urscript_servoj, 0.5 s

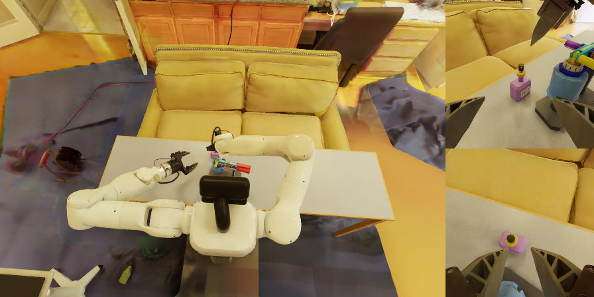R joints 13 -70 -21 -105 150 13 -60, 466 52 382, 47 16 -87, 31 -95 0, 26. L joints 81 8 -34 -116 -65 -21 -13, 392 194 363, 61 -67 -42, -74 -67 0, 79. Camera -164 -8 1500, 49 3 -87, 6 -100 0
servoj([0.2285, -1.2215, -0.3670, -1.8283, 2.6184, 0.2303, -1.0520]) # right
rq_move(178) # right
servoj([1.4080, 0.1336, -0.6018, -2.0332, -1.1421, -0.3751, -0.2326]) # left
rq_move(20) # left

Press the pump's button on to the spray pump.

servoj([0.4168, -0.8719, -0.3462, -2.0594, 2.6894, 0.4098, -1.0662]) # right
rq_move(175) # right
